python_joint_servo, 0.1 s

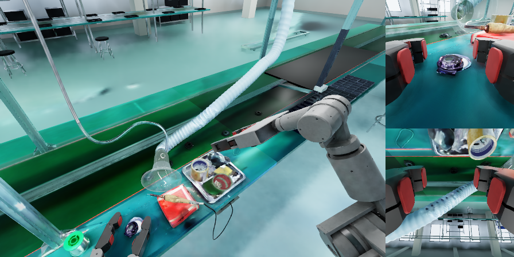R joints 148 -95 60 84 26 -92 6, 732 -146 226, 55 39 -74, -59 81 -1, 106. L joints -39 -92 125 -91 -24 -45 44, 474 247 30, 98 -14 -15, -15 -99 -5, 106. Torso joints 592. Base. Camera 134 -1 789, 77 0 -63, 0 -100 -1
right.servo_j([2.583, -1.654, 1.043, 1.462, 0.455, -1.603, 0.101])
right.gripper.move(0.106)
left.servo_j([-0.675, -1.614, 2.187, -1.583, -0.417, -0.794, 0.769])
left.gripper.move(0.106)
torso.move(0.592)
base.move(0.000, 0.000, 0.000)

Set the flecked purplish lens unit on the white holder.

left.servo_j([-0.666, -1.614, 2.187, -1.602, -0.417, -0.783, 0.775])
